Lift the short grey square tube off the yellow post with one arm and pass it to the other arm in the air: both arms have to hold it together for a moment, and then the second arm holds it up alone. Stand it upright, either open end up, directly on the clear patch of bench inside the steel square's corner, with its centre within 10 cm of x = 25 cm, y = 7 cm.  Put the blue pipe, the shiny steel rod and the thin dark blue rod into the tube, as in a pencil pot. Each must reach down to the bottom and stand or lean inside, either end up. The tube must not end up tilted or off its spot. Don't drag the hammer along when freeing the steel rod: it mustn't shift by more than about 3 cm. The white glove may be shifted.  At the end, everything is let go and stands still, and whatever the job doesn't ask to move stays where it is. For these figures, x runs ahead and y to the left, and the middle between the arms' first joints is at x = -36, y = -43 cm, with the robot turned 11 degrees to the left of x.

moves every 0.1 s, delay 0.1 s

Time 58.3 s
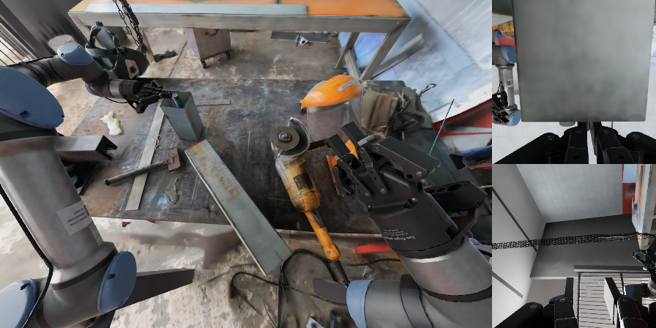C560 R533553295453478585479597514030 L421608392599504484516500599006

L499500500500500500508
L500500500500500500508
hold
hold
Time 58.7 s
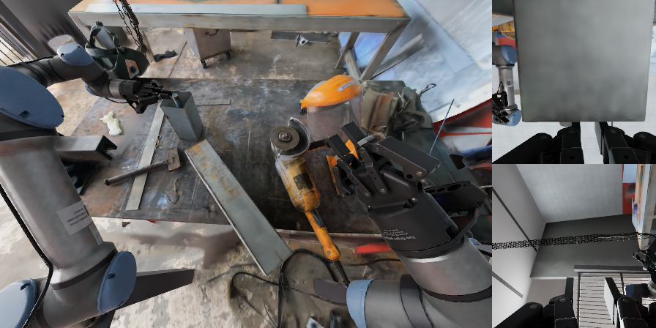C560 R533553295453478585479597514030 L421608392599504484516500599015

hold
hold
hold
L500497500500500502500
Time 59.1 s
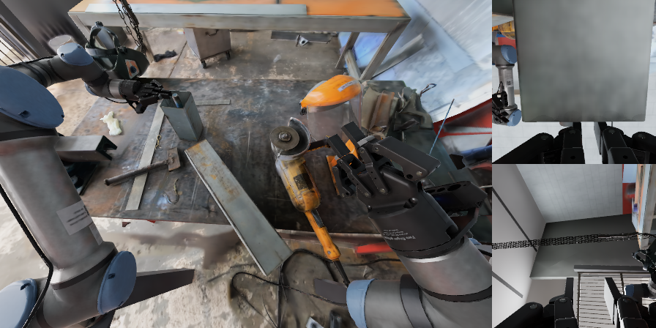C560 R533553295453478585479597514030 L421608392599504484516500599014

L500493500501500505500
L500483500502500512500
L500476499503501518500
L496467499504500525500
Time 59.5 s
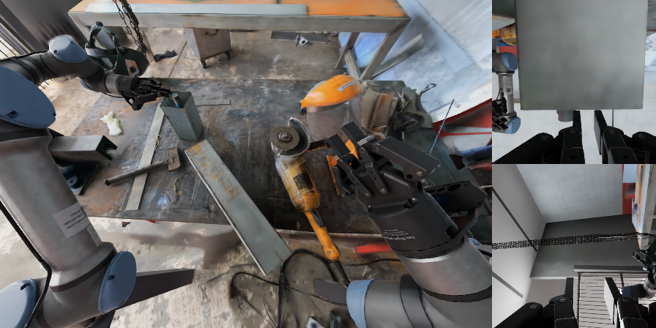C560 R533553295453478585479597514030 L421605392598513484516500599014

L491463498505500529500
L488464498504500528500
L488469498503500524500
L491480500502500516500
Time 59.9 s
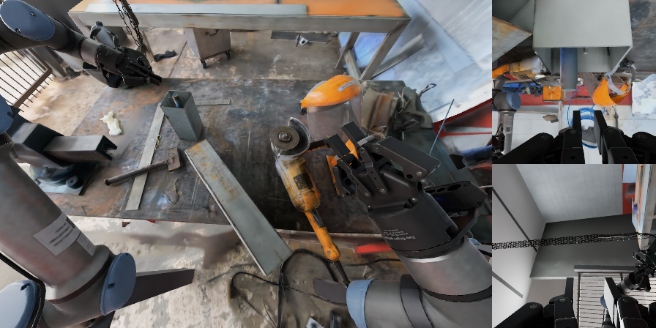C560 R533553295453478585479597514030 L418593392588546485517500599014

L494485500503500511500
L497493500501500505500
L499496499
hold
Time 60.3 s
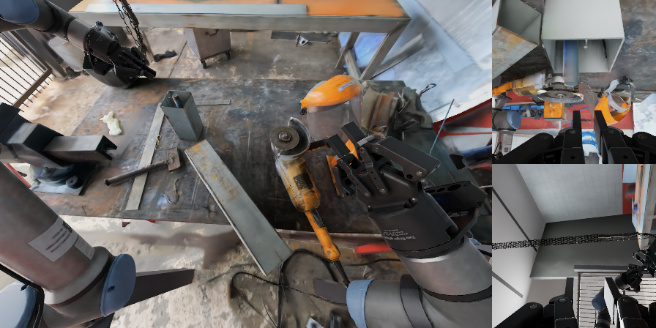C560 R533553295453478585479597514030 L415589392581557486517500599014

hold
hold
hold
hold
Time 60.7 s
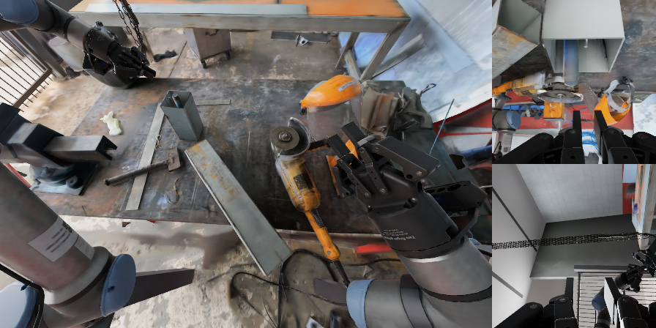C560 R533553295453478585479597514030 L415589392581557486516501599014

hold
hold
hold
hold
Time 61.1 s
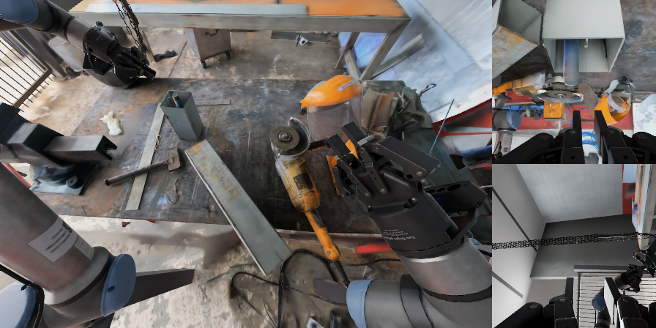C560 R533553295453478585479597514030 L415588392581557486516501599014

hold
hold
hold
hold
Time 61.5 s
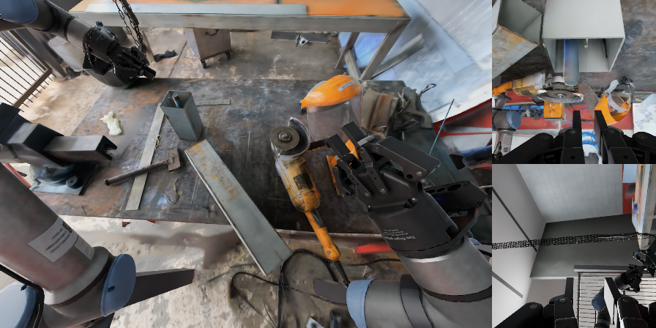C560 R533553295453478585479597514030 L415588392581557486516501599014

done
